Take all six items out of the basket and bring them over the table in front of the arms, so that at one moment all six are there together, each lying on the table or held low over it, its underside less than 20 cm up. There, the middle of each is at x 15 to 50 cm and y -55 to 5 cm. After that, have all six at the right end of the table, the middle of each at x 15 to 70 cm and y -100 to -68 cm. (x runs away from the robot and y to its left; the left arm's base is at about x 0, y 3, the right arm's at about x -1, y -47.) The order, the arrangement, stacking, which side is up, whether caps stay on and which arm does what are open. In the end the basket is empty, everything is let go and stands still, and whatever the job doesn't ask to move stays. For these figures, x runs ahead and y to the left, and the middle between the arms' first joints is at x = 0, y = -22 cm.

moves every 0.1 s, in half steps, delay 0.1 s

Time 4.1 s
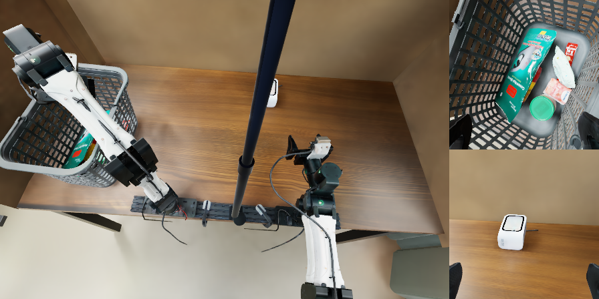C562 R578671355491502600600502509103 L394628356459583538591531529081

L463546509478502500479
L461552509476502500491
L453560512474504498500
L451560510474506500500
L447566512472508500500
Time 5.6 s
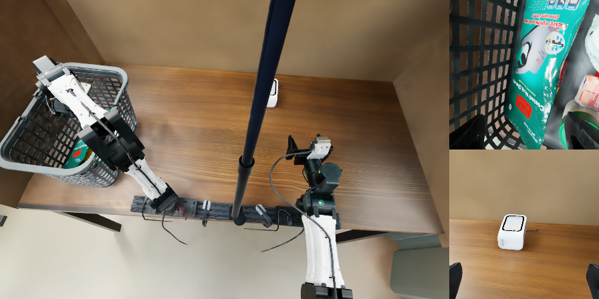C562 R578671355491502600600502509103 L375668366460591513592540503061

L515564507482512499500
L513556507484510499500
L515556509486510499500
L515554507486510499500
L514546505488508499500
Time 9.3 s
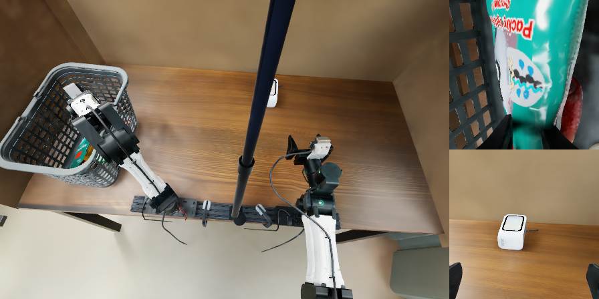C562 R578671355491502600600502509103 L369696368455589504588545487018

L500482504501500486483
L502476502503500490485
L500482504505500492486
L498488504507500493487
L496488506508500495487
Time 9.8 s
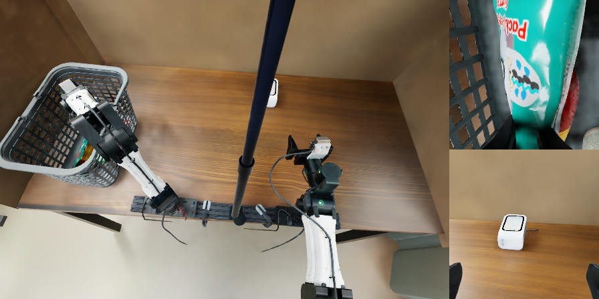C562 R578671355491502600600502509103 L370694367459591502590541485014

L496488506508500495490
L496488506508500495490
L496488506508500495490
L495490506506500498490
L495492506
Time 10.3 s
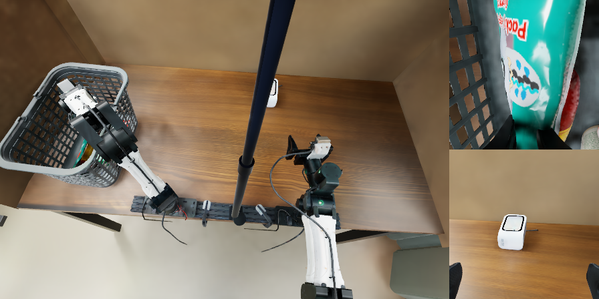C562 R578671355491502600600502509103 L370693367461592503591539486013

L496494504
hold
hold
hold
hold
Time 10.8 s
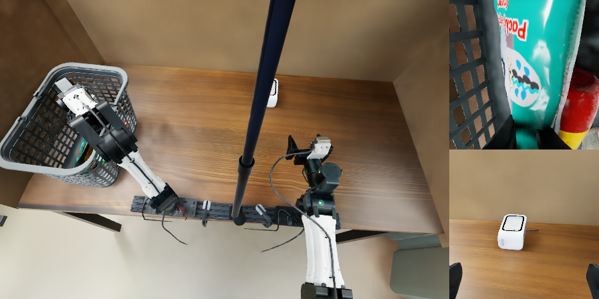C562 R578671355491502600600502509103 L369692368461592505591539487013

L496472506
L497444514500502502490
L494432521
L501424514
L514422505502500502490
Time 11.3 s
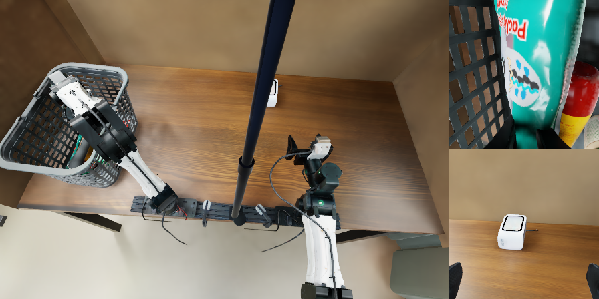C562 R578671355491502600600502509103 L369684369462592504591538486013

L522414504
L517432509504500504490
L524432504509498507490
L538428493509496507490
L547408488511494509490
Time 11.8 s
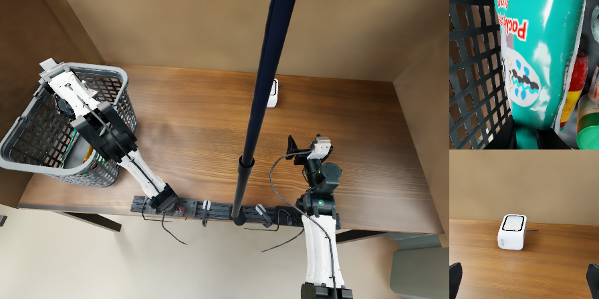C562 R578671355491502600600502509103 L372674368464593502592535485013

L536408493515494513490
L534400499518496519490
L540404499518498521490
L548400502518500523490
L536414497516498521490
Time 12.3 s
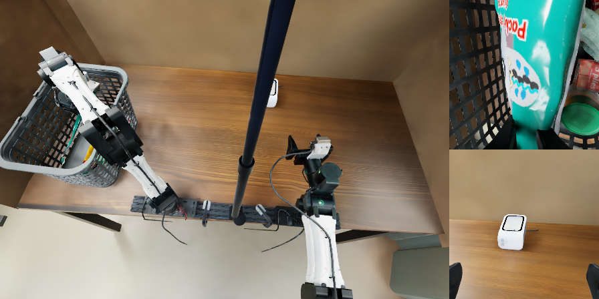C562 R578671355491502600600502509103 L379661367461592508591540487013

L536412495516498523490
L536412497516498525490
L546402500516500529490
L534414495516498525490
L534412493518496527490
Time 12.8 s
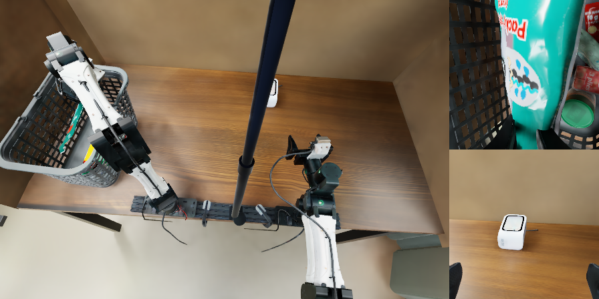C562 R578671355491502600600502509103 L388646370451585519585552488013

L536410495518496527490
L544402500522498528490
L534414495520498524490
L535416491522496522490
L540414493524496522490
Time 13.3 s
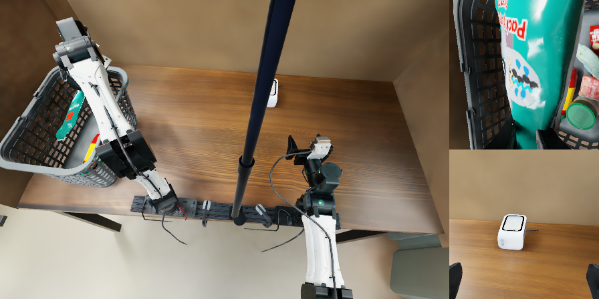C562 R578671355491502600600502509103 L395633372442576528578562491013

L550408498528496522490
L537420491524494518490
L541422487527494514490
L547424488529494512490
L560418493533496509490
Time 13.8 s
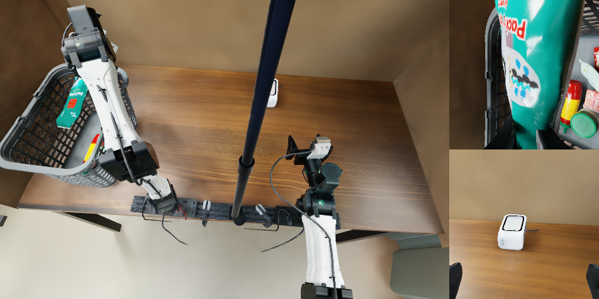C562 R578671355491502600600502509103 L404622375438567540572569497013

L545428486529494508490
L547432484532494503490
L555436487534494499490
L567432491538496495490
L571432488541496489490
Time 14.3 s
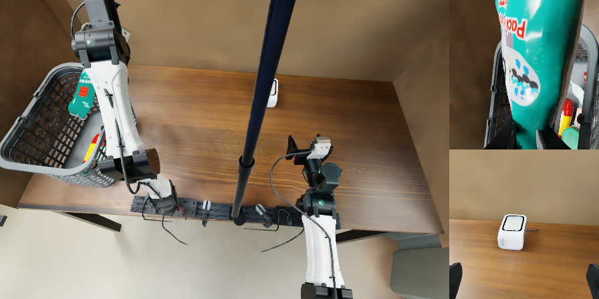C562 R578671355491502600600502509103 L416613377439561551573569504013

L571438488541496483490
L561448487537496481490
L563456491534496475490
L570464494532496471490
L556474499526496474490
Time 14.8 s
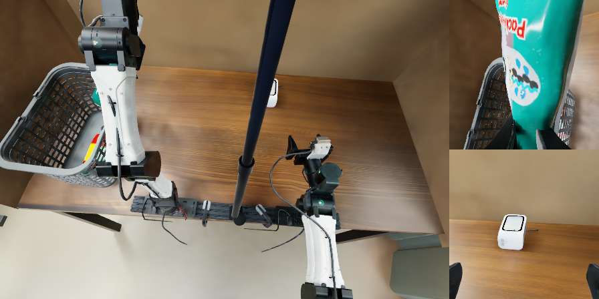C562 R578671355491502600600502509103 L433602377451556567582556514013

L559490505523496468490
L569500506521500462490
L556500503516500469490
R482496495496492496467 L560508501513502463490
R461492491491486493467 L570516502513504457490
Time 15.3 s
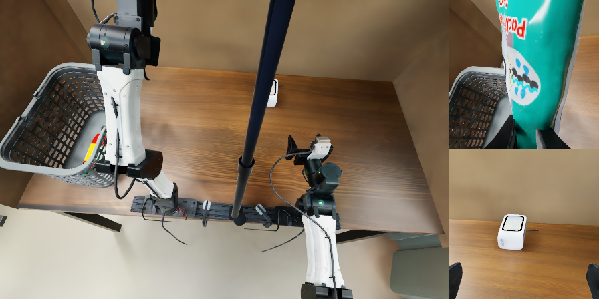C562 R578673355491504599600503509086 L444602378463557573591538517013

R465480493495488492485 L560516503509504465490
R469460492501488490500 L562526501505502461490
R469468490497488486500 L568530498503502458490
R471476492497490488500 L558526497503502464490
R469472492497490488500 L562530497501502462490
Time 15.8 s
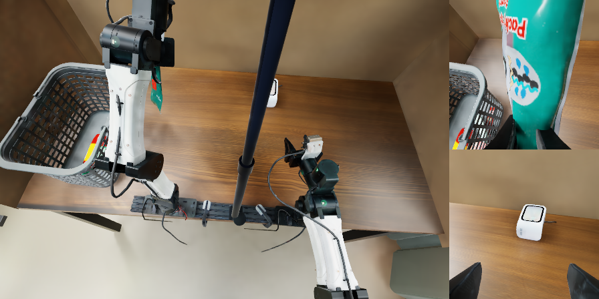C562 R569672353479511597598499522071 L456607380478563574597518513013

R469472492495490486500 L566536495499502458490
R475472494497492488500 L558530493497500464490
R475470494499490488500 L560538493493500462490
R469474494497488486500 L564546495491498461490
R469476494497488486500 L558546495489498465490
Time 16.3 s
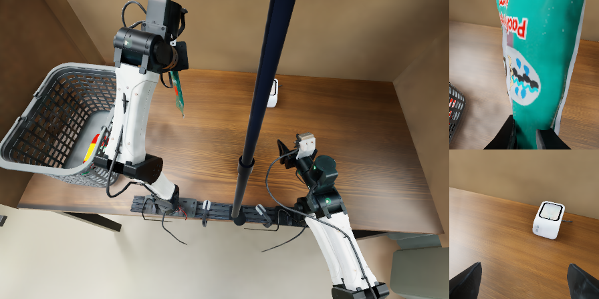C562 R562670351469518593594494532071 L467615382493569572599498512013

R469474494499488486500 L562548495487498463490
R469474494499490486500 L562550495485496463490
R471472494499490488500 L558550493485496467490
R472472496499490486500 L560554495481494467490
R472472496499490486500 L564560497479494468490
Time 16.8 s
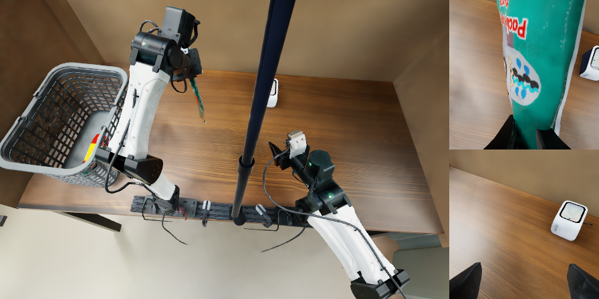C562 R553668349460525588589488544071 L477625383507577564597479514013

R472474496501490486500 L560560497477494470490
R470474496501490486500 L560570499474492472490
R467474495501488486500 L562576501472490472490
R470474496501490488500 L560570499472490476490
R470472496501490488500 L560574497470488478490
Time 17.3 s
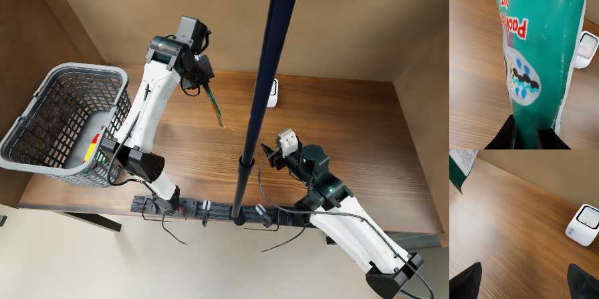C562 R545666347452533581581482555071 L489637384519584551591465524013

R468472497501488486500 L560576497468488479490
R470472496501490486500 L554572498470488480490
R482476499503494492500 L556574497468486480490
R494478502506500496500 L556572495468484482490
R502480504 L554570494471486484490
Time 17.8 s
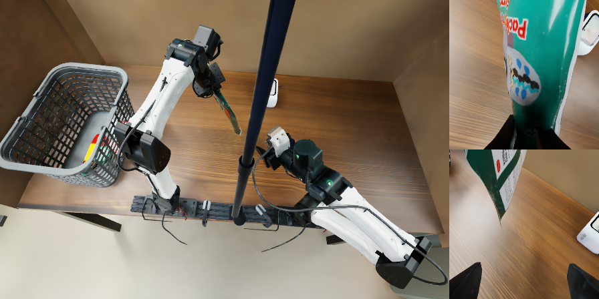C562 R540664346449538577575477562071 L499649385526589537584460537013

R502482504 L539552491479488490490
R502480504 L531544489481490491490
R500482504 L529538492483490493490
R500484504 L530542494484492495490
R500492502 L528540494484492495490
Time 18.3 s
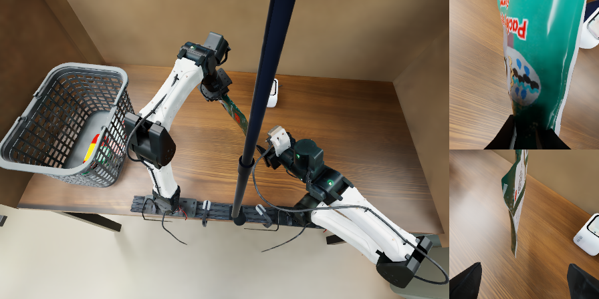C562 R540662346449537578576476561071 L504656386528591529579461546013

L523532492488494495490
L521528492490494497490
L521526490490496497490
L521530490488496499490
L519530492490496499490
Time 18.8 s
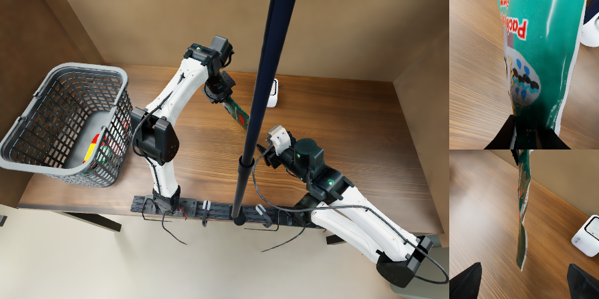C562 R540662347450536578576475560071 L507660386530593524577462552013

L517522493492496499490
L513514491
L509510491
L509510491
L509510491
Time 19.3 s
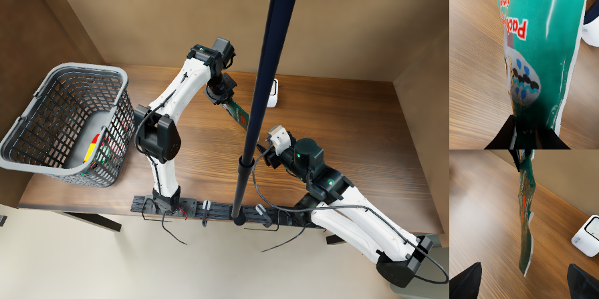C562 R540662346450536578576475560071 L508662386530593521576463554013

L509510491
L505510492
L502508494
L500504496
hold
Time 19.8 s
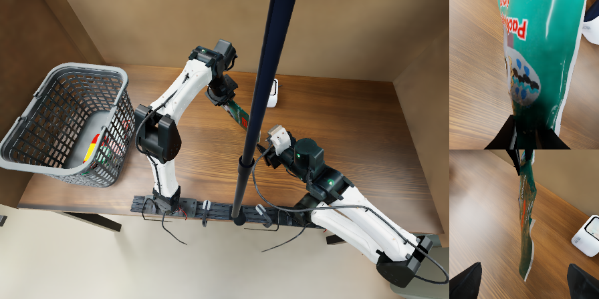C562 R540662346450536578576475560071 L509664385530593520575464555013

hold
hold
hold
L500496500
hold
L500496500
L500496500
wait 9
R488510521
R475520540
R468532553
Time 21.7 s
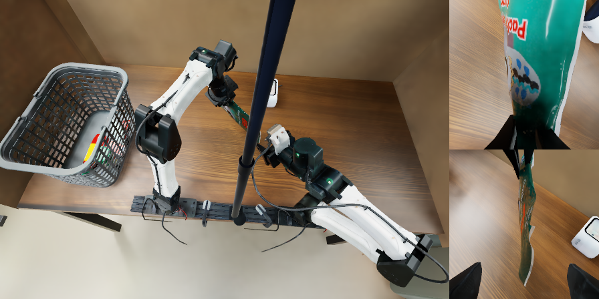C562 R538661348449535579576475560071 L509664385530593520576464555012

R474542548496502498500
R481544536494500496500
R486544529494500496500
R492542525
R494534521
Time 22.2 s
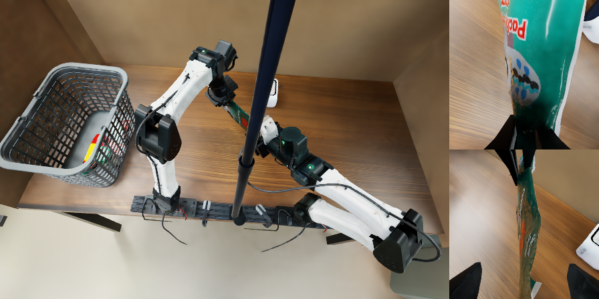C562 R532665358450536579577476560071 L509664385530593520576464555012

R497534516
R499532514
R501528508
R500526506
R501524508
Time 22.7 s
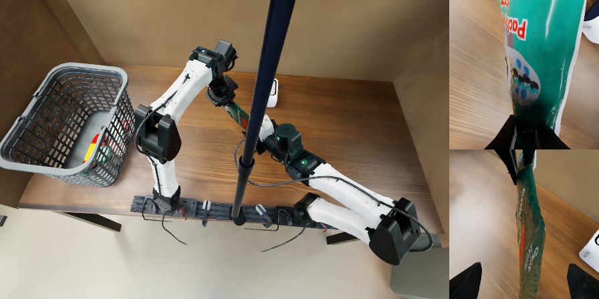C562 R530667362450537579576476560071 L509664385530593520576464555012

R501524508498502498460
R502524506498502498460
R506518502498502500460
R508516497498500500469
R508516495498500500482
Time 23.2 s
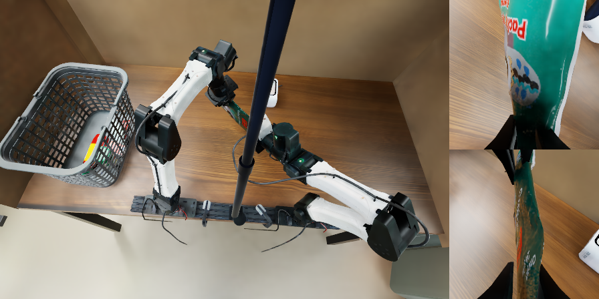C562 R530668363451537579577476558012 L509664385530593520576464554012

R505516494498498498489
R504516494498498498490
R504516494498498498490
R504516494
R504516494
R504516494
R502514494
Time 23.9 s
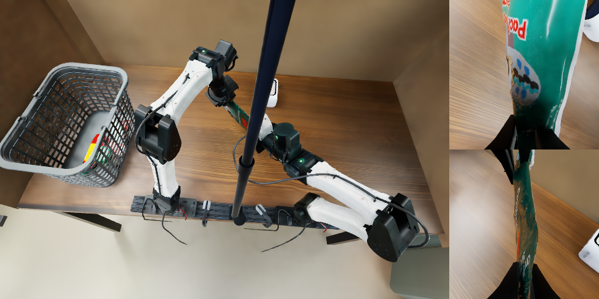C562 R530668363451536579577476559011 L509664385530593520576464554012

R502514496 L496500502
R500514496 L496500502
R500514496
R500512498
R500512498
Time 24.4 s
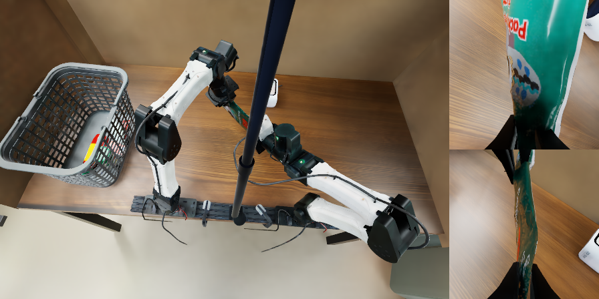C562 R530668363451536579577476559010 L510664384530593520576464554012

R500512498
R500510498
R500512498
R500510498 L498498502500500498540
R500510498 L498498502500500498540
L498496500502502500535
R497464510511504507491 L502494496502508502511
R499458512511504509491 L493468489502508502505
R501462512511504507491 L485442483502508502500
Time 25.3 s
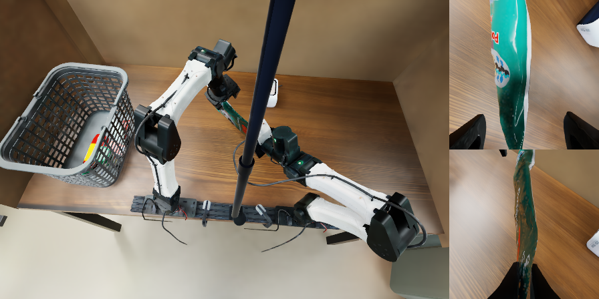C562 R530674361451542576575476562010 L509663385530593521574464557060

R501468508508504505491 L481436484502508502500
R499468508508502505491 L463446493506506502500
R501472508506502505491 L446458496508504503500
R500480506504502504491 L432460500509502507500
R500490502 L454470496509508507500
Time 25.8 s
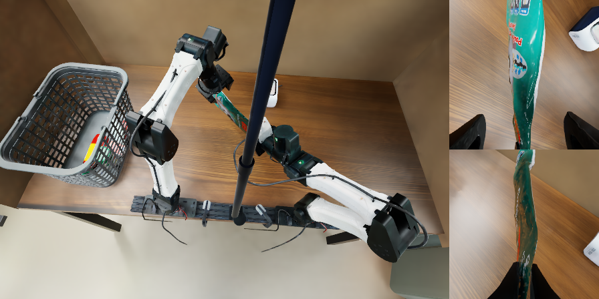C562 R530670362450538578576476561010 L499650384529592525570462561060

R524498504502508498491 L448480502511506509500
R547500508504512496491 L434492505509504511500
R565504511503518492491 L416496509509500515500
R550518504499512490491 L438504503507504513500
R546532502494514496491 L436512497503502516532
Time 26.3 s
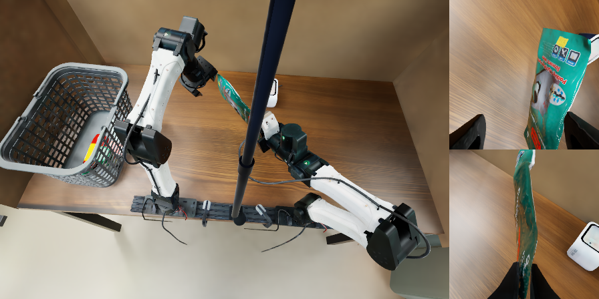C562 R537666364456533583580474553010 L487643386527590535566456562060

R550538502488516505491 L427514496501498516532
R560546503485520509491 L411514495501494518515
R544550496485516509491 L433514493501498516500
R532552495481512514491 L433514489499498516500
R530552496479512518491 L427516488499494514500
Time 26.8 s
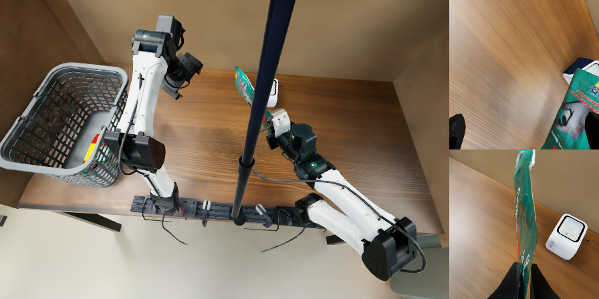C562 R546664366464530588587477543010 L474641386521589541561456566091

R534552497480516524491 L413516487497490514500
R521552492482510520491 L435516487497496514500
R519550492482510522491 L437516485495494514500
R520544496482510526491 L428518482493492513500
R524544498482512528491 L414518479493486513500
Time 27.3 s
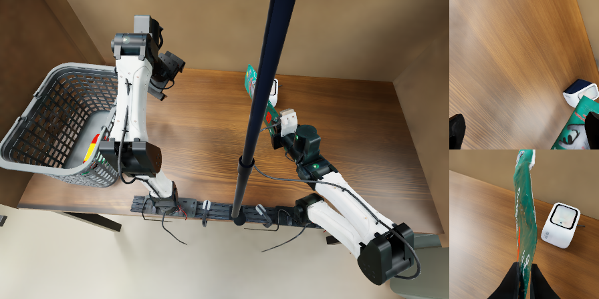C562 R552666367469530590593490535010 L460639385513588546553454572091

R516544495484508523491 L436520481491492513500
R513546493484508523491 L438520477491492511500
R514544495484508527491 L430520476489490511500
R518546497482510530491 L416518473489486509500
R514546495484508523491 L440518477491492509500
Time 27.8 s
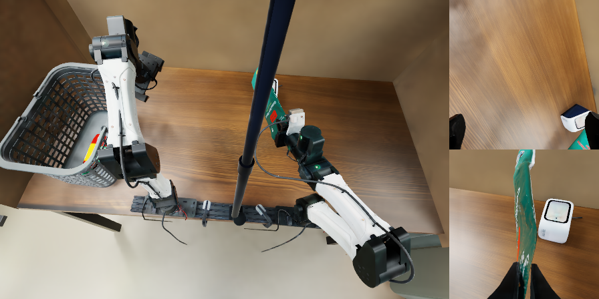C562 R556667368473528592596505527011 L444638382504587548540454579091

R511546493484506525491 L440514479493492509500
R514544495484508527491 L434510477493490509500
R516544497484510531491 L420510472491486509500
R510544495484506525491 L442510481491492507500
R511548493484506525491 L442508483493492507500
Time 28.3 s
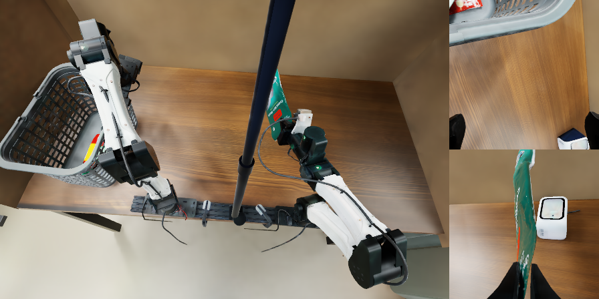C562 R560667369476526593596521519011 L429637378495587548527455585091

R514548495484506527491 L432510481491490507500
R516548495482508532491 L418512479488486505500
R509546493484506525491 L439516487488494505500
R507548493484506527491 L439524489486496503500
R512548495484508529491 L430526484486494503500
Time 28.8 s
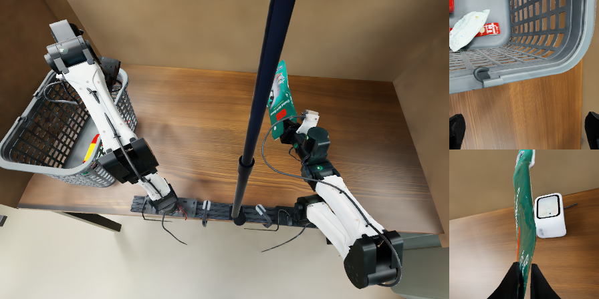C562 R563668370478524594592538512011 L415635373485587548514454588091

R518548497482510532491 L416524479484490503500
R512550495484506525491 L439526485486496503500
R510550495484506527491 L441530485484498501500
R512554495484506529491 L434534479482498501500
R516554497482508532491 L420540474480494502500
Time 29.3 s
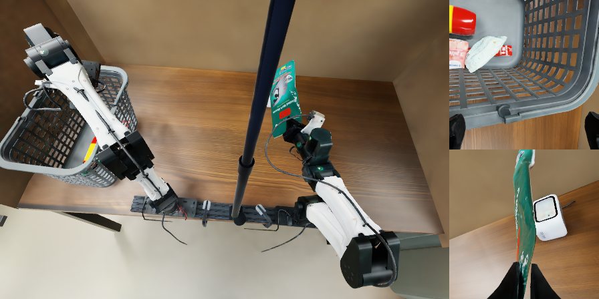C562 R567667371481521596585552505011 L400635368478587544502456590091

R510554495482504526491 L440540481480500500500
R510554495482504528491 L446548474478504500500
R512552497484506529491 L443556468474506498500
R514554497483508534491 L433566461472506496500
R508554495484504527491 L450562472474508496500
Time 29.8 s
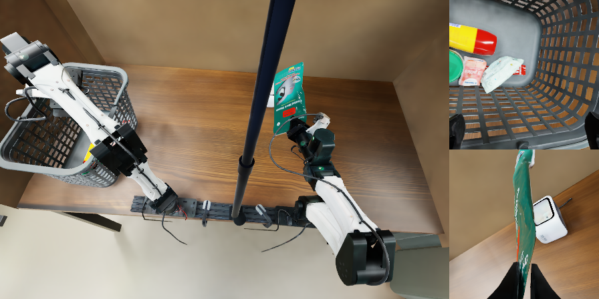C562 R570668372484520597577564499011 L389640363476590537495461592091

R510554495484504527491 L468574471469516494500
R512554495484506529491 L483584465467522493500
R516554495483506534491 L484606457461524489500
R509554493484504527491 L487588467469522490500
R510552495484504529491 L497588468469526488500
